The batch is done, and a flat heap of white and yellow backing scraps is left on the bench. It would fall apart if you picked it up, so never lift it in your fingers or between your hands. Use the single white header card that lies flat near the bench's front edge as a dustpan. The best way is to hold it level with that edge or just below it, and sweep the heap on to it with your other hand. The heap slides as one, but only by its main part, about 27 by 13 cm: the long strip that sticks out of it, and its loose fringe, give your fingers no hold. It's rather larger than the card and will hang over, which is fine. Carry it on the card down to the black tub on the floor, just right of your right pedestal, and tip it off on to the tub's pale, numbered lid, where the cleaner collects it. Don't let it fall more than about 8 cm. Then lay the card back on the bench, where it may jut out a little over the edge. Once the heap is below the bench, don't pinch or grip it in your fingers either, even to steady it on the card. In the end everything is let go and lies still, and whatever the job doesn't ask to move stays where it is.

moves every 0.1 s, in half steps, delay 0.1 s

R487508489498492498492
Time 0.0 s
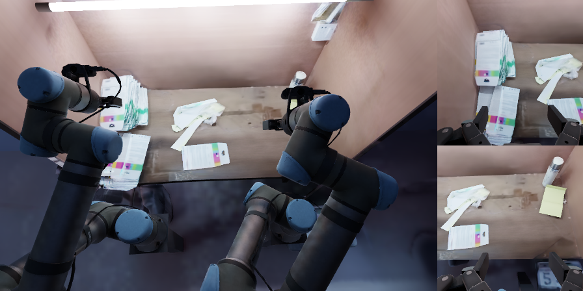C562 R552659352497588548600502504087 L400657371497586551600499508088

R476516477496482496492
R451530452493464493474
R438540439491454491482
R418552419489438487461
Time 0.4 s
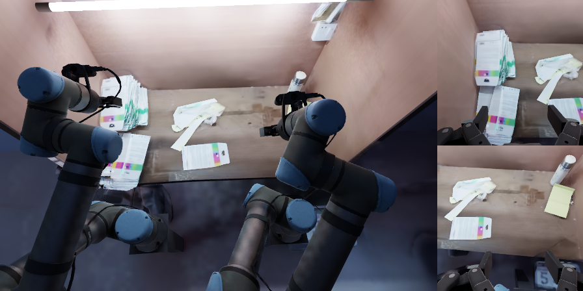C562 R545664345492590544598499522063 L400657371497586551600499508088

R411560410488432485477
R420562399486424480475
R435564396486424480491
R453564396486424476500 L512512503502492502500
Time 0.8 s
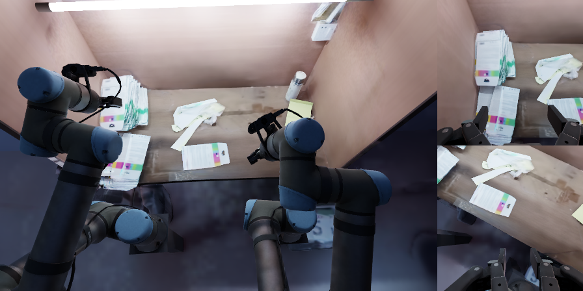C562 R532673330485593533582493557038 L400657371497586551600499508088

R457566397486424476500 L524526505502486502500
R471564400487424472500 L545548509503474506500
R482562407489424473500 L557560510503466508500
R495560415489426469500 L569570514505460511500
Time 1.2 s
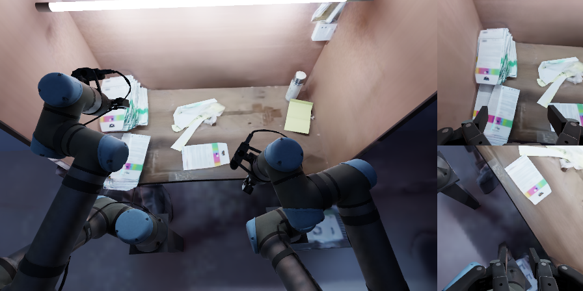C562 R525685312488598518544489589035 L405662372490585551598501519088

R499558417491426469500 L569572514505458509500
R508556426492426465500 L569574516505458509500
R511554435494426465500 L569576516505458509500
R516552447496428461500 L569576516505460511500
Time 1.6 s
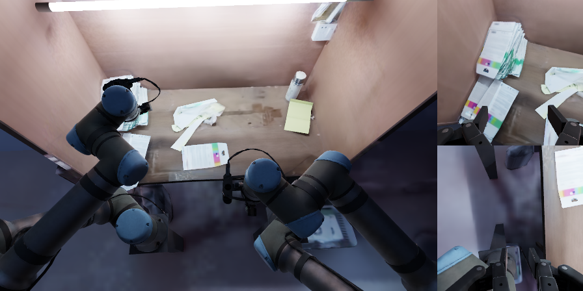C562 R525696296504599510491491599035 L419677375469582548588506547088

R515550451496428461500 L571574514505460511500
R516548460499430458500 L571574514505458511500
R514546465499430458500 L571574514505458509500
R511544475503432454500 L571572514507458509500
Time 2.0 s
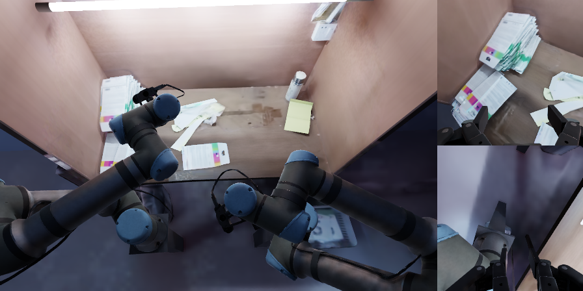C562 R528704289521597514453498588035 L430689377455579541575509565088

R508542481503432454500 L571572514507458509500
R503542488503434450500 L571572512505458509500
R499540490503436450500 L571572514505458509500
R490540495506438448500 L573572512505460509500
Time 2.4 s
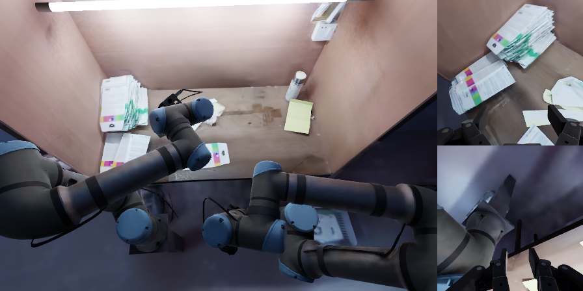C562 R529712286540587528423516561035 L443702380441575530555510583088

R484540498508438449500 L573572514505458511500
R478544502508440445500 L571572512505458509500
R474546501508442443500 L571574514505458509500
R468550503508444441500 L569574512505460509500
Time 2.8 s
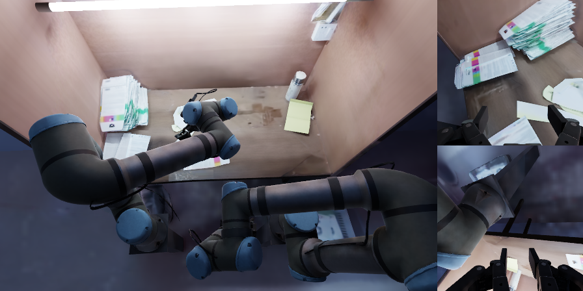C562 R526719286552569550415542530035 L456715382431570515531510595088

R461554504510446441500 L567574511505460509500
R457564505511450439500 L559576510503466508500
R455570507511452437500 L551578510503470506500
R455582509509454433500 L539580508501478506500
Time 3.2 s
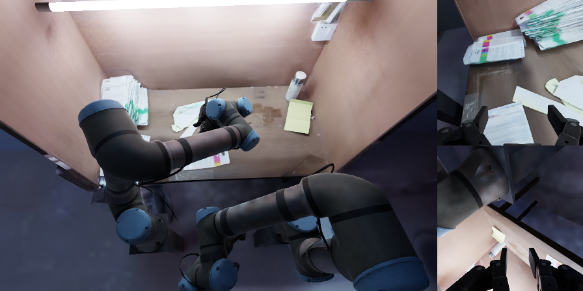C562 R520730287554545571430571508035 L467729384425566500507508599088

R455588511510456431500 L532578505504480504500
R460604514510462431500 L522578504502486502500
R466612518510464431500 L518574504502490502500
R474608519509470437500 L510572503
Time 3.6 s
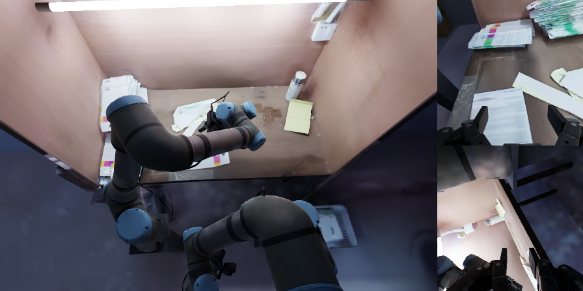C562 R512746289546518587466594498035 L473743385424564493496506600088

R476594518508476445500 L506570501
R485566510504484462500 L502556500
R489546507503490474500 L500544498
R496520502501494488500 L500522500
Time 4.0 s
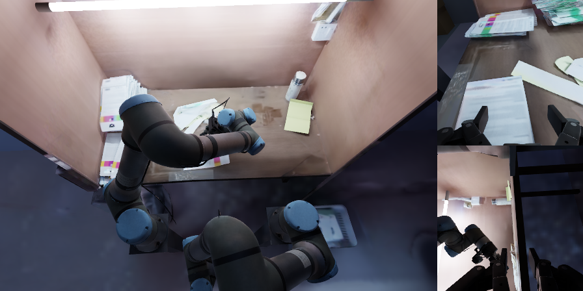C562 R508762292536501593498600500035 L474755385424564492495506600088

R498510502 L500512498
hold
hold
hold
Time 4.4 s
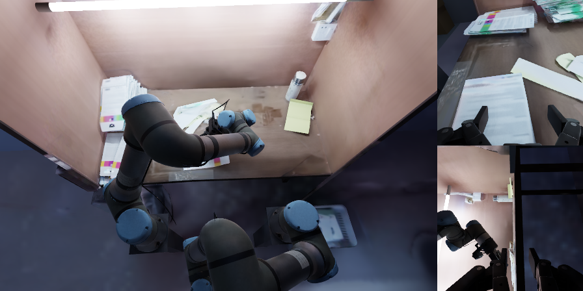C562 R508764292535500594500600500035 L474756385424564492495506600088

hold
L505514494
L507528489
L510540485
L509540487
L507528493
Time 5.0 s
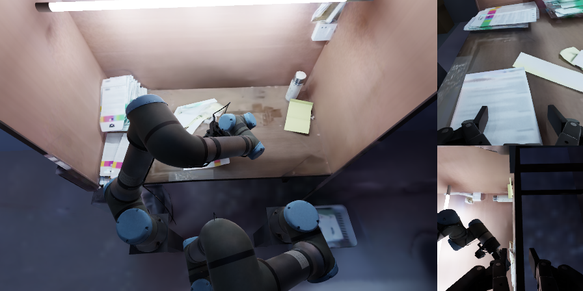C562 R508764292535500594500600500035 L475761383424564492495506600088

L502516496
L500506498
hold
hold
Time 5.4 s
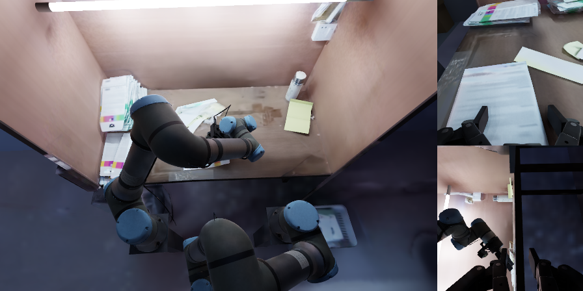C562 R508764292535500594500600500035 L476764383424564492495506600088

hold
hold
hold
L500502500
hold
hold
hold
hold
hold
L500502500
hold
hold
hold
hold
hold
L500502500
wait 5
L500498500
L500496498
L500496498
L503496492
L503496490
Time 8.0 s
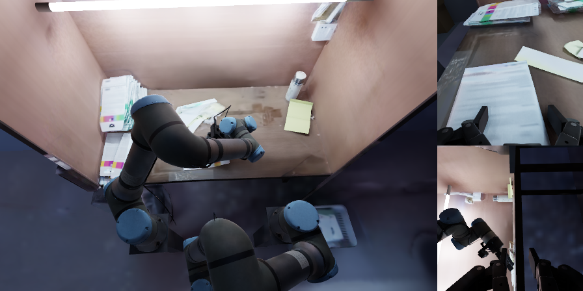C562 R508764292535500594500600500035 L476764382423564492495506600088

L504496486
L504496486
L506498483
L506498479
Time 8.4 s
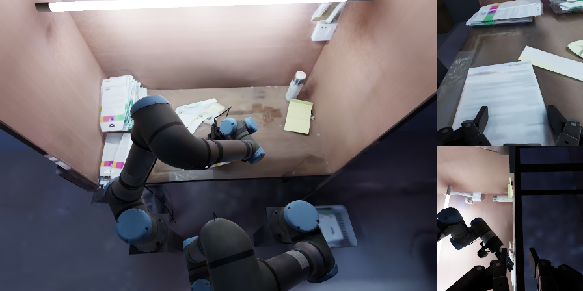C562 R508764292535500594500600500035 L476764380423564492495506600088

L509498473
L509496471
L511496471
L509498471
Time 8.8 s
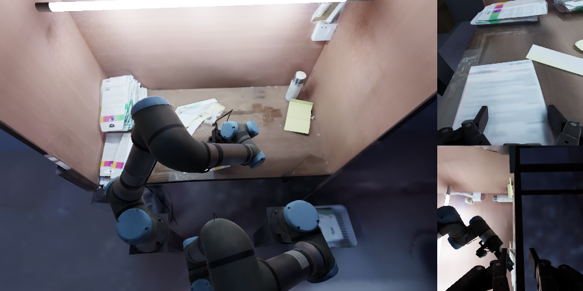C562 R508764292535500594500600500035 L477764375423564492495506600088

L509498471
L509498471
L511496471
L511498471
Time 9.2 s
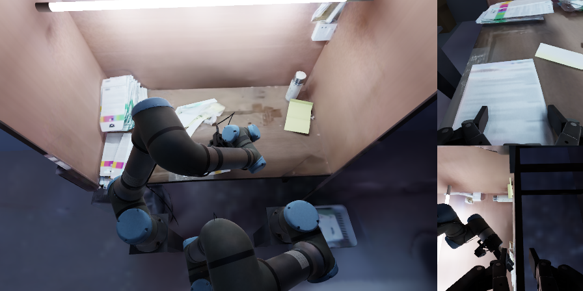C562 R508764292535500594500600500035 L479764369423564492495506600088

L509498469
L509498471
L509496469
L509496471
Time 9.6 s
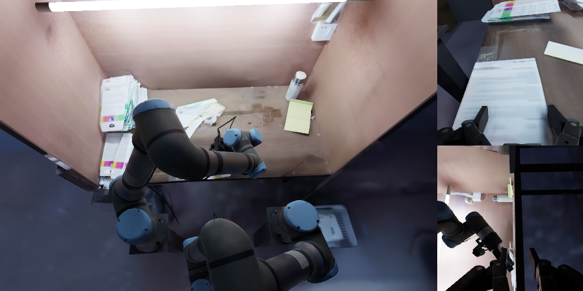C562 R508764292535500594500600500035 L481764364423564492495506600088

L509498469
L511498471
L511498473
L509498475
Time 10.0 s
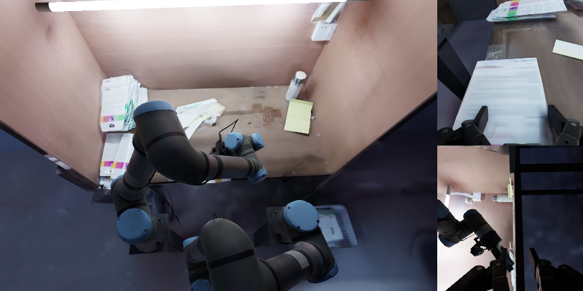C562 R508764292535500594500600500035 L482764359423564492495506600088

L504498484
L503498492
hold
hold
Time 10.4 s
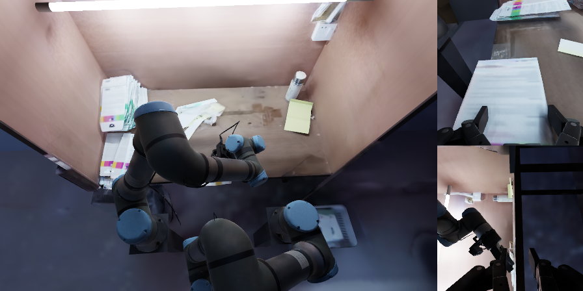C562 R508764292535500594500600500035 L483764356423564492495506600088

hold
L502480504
L501462506
L500430520500504498500
L499412532498508496500
L494410570495532491500
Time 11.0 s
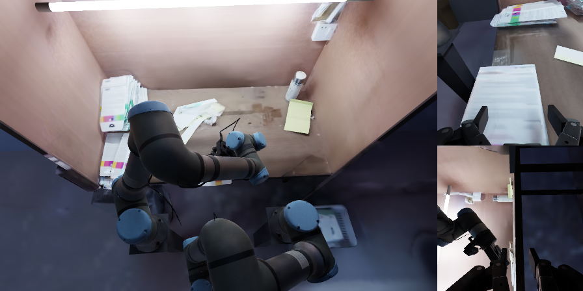C562 R508764292535500594500600500035 L483756358424564493496507600088

L493420600493552487500
R490500515500502500500 L490444628490572483500
R481500530 L487460633488576481500
R463502560500506500500 L487474635488580481500
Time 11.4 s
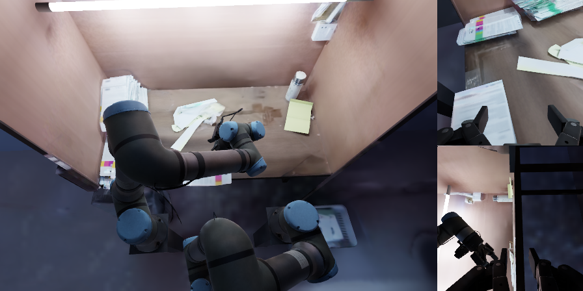C562 R507764293535500594500600500035 L482743375430571514529510595088

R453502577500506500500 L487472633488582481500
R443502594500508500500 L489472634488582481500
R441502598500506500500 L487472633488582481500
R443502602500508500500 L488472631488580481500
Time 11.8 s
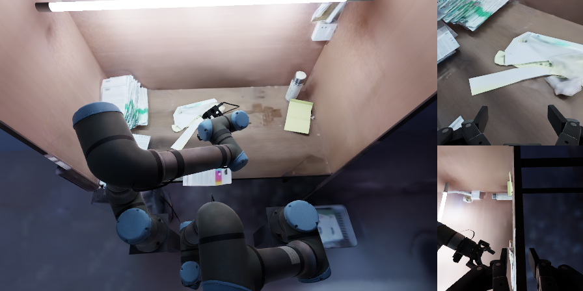C562 R499764307539500592500600500035 L480739400454580538573510567088

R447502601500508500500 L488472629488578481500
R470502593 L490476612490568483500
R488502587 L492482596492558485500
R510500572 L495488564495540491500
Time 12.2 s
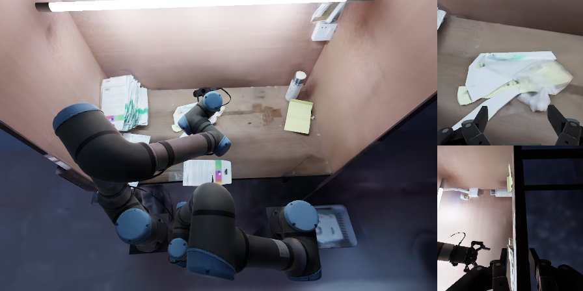C562 R491765325543500590500600500035 L479734421484587547596503527088

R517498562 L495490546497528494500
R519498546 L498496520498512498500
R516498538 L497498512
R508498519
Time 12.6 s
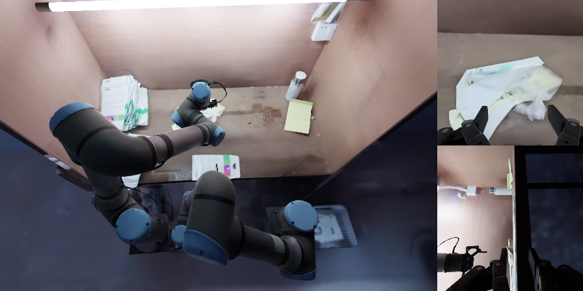C562 R494765336543500590501600500035 L478733429495588546599500510088

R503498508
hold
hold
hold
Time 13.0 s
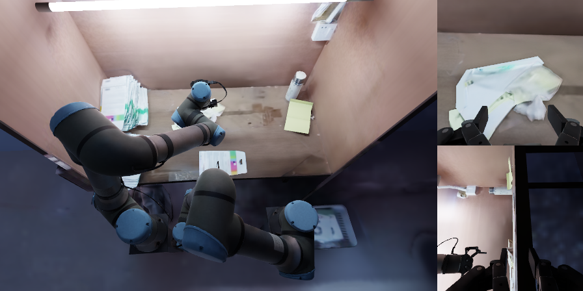C562 R494765337543500590501600500035 L478733429495589546599500511088

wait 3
R492498481 L505502487502490502500
R484498464 L511504471504478504500
R479500431 L522508442507458511500
R483502416 L528510425508444515500
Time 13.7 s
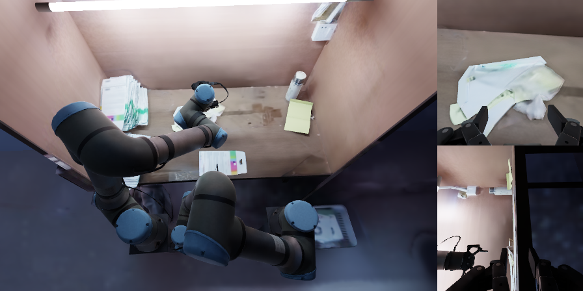C562 R492764333543500590500600500035 L479733426489588547598502519088

R512504393500496500500 L536512407510430517500
R539504386500494500500 L539510402512424517500
R563506380500492500500 L542512396512422519500
R565504380500492498500 L542514396512422519500
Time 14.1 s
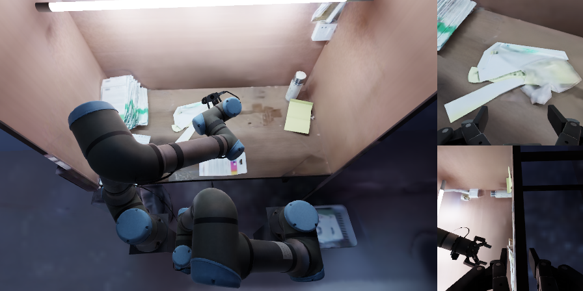C562 R495765315540500591500600500035 L485735410460582541580509559088

R562504394500492498500 L542516396512422519500
R555502403500492500500 L542516394514422520500
R539502434 L544516392512422519500
R527500453 L544518392512420519500
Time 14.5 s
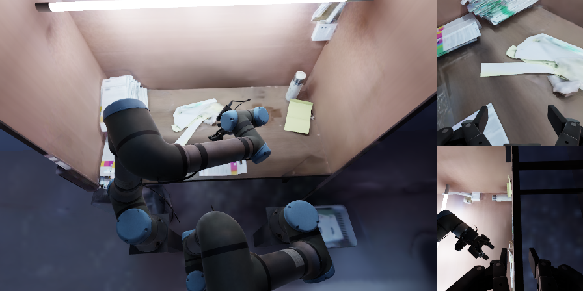C562 R506765296536500593500600500035 L492738391435573521541511590088

R512500481 L538542406510430517500
R505500490 L533566417510440515500
L520584448505464509500
L511586471504480504500
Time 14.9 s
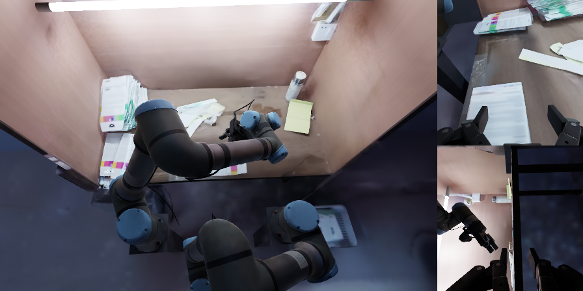C562 R508765292536500593499600500035 L499746375424565495500507600088

L503566492
L498550496
L500522496
L498512496
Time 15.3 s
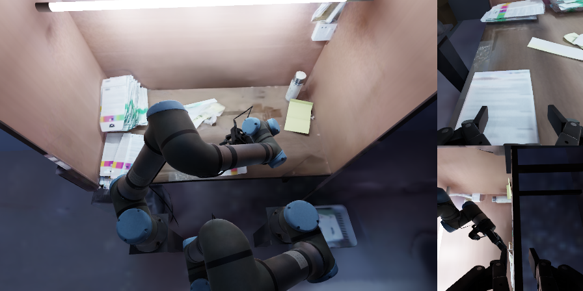C562 R508765292536500593500600500035 L500757373424564492495506600088

L498502496
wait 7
L500510500
L500522500
L498526498
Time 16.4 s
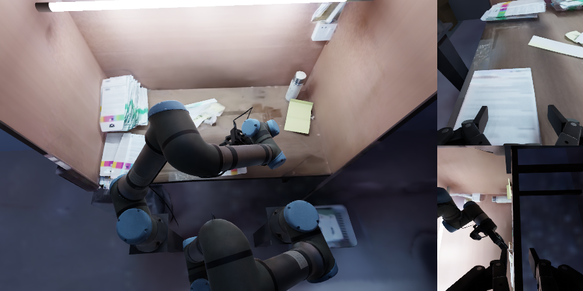C562 R508765292536500593500600500035 L499759373424564492494506600088

L496520496
L496516496
L498516498
L500512500
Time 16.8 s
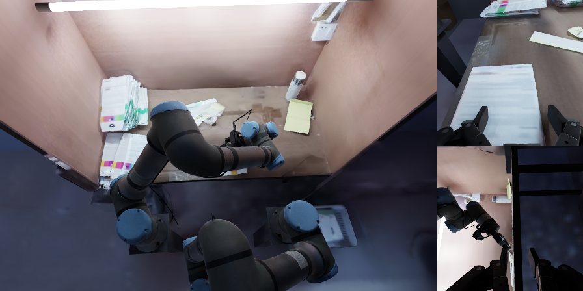C562 R508765292536500593500600500035 L499762372424564492494506600088

L500506500
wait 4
L500504500
L501504494
L501502490
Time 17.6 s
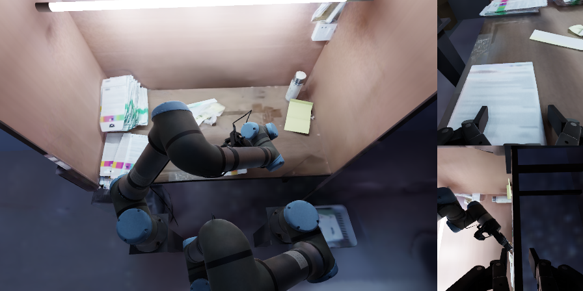C562 R508765292536500593500600500035 L499764372424564492494506600088

L500500486
L500498486
L500498482
L502498480
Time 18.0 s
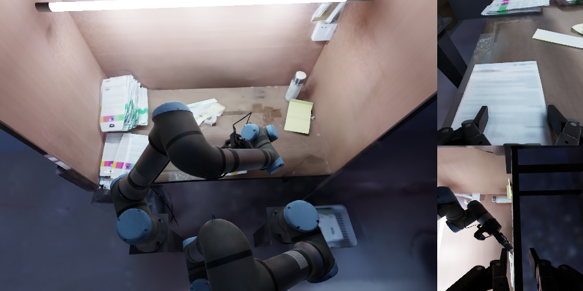C562 R508765292536500593500600500035 L499764370424564492494506600088

L503498474
L503498472
L501496468
L501496470
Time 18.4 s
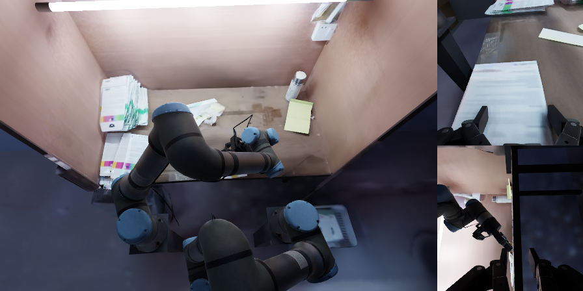C562 R508765292536500593500600500035 L499764365424564492494506600088

L501496468
L501498470
L501498472
L501498474
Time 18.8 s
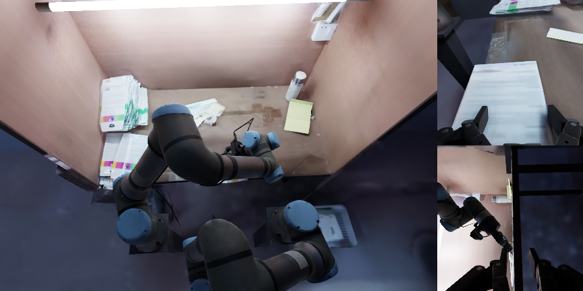C562 R508765292536500593500600500035 L499764359424564492494506600088

L502498484
L501498492
hold
hold
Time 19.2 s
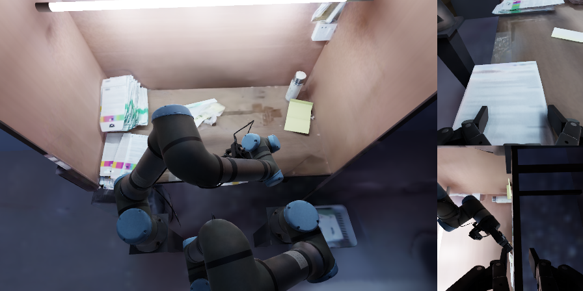C562 R508765292536500593500600500035 L500764357424564492494506600088

L500480504
L501462508
L498428520498504498500
L497410532498508498500
L482408569495532491500
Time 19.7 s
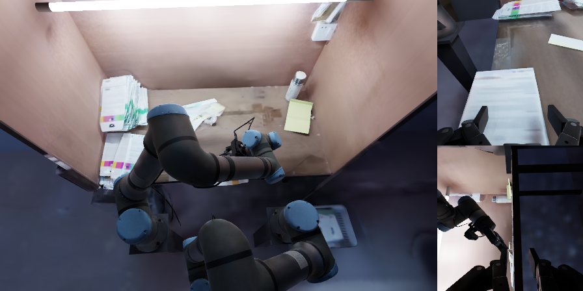C562 R508765292536500593500600500035 L499757358424564492496507600088

L473420598493552487500
R496500516 L460444626490572481500
R492500533500502500500 L458460630488576481500
R487498565500506500500 L455472634488580481500
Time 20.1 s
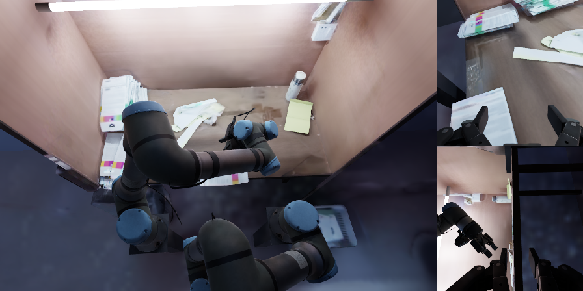C562 R508765293536500593500600500035 L495744376430571513529510595088

R481496582500508500500 L457470634488582481500
R477496602500510500500 L457470634488582481500
R474496608500510500500 L455470634488582481500
R480496608500510500500 L456472630488580481500
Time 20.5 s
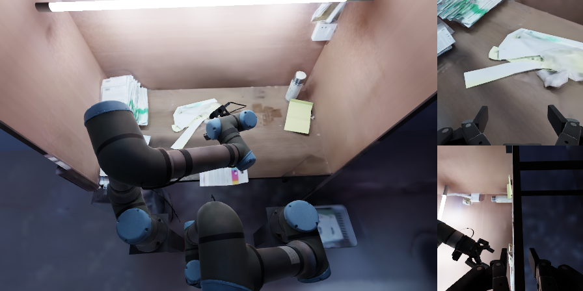C562 R504765308540499592501600500035 L487739400454580538573510568088

R485494605500508502500 L456472628490580481500
R498496590 L464476611490568483500
R509496581500504502500 L468480595491558487500
R519498564 L479488562493540491500
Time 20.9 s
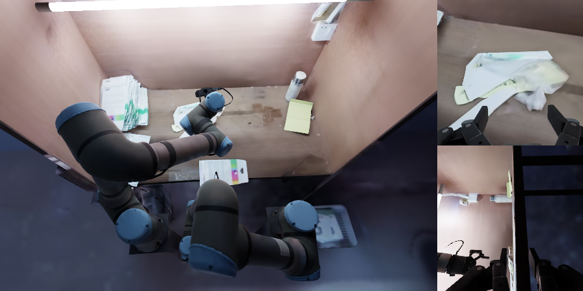C562 R503765326544500590500600500035 L480734421484587547596503526088

R520498558 L485490545497528494500
R519498544 L494494519498512496500
R516498536 L497496512
R508498519
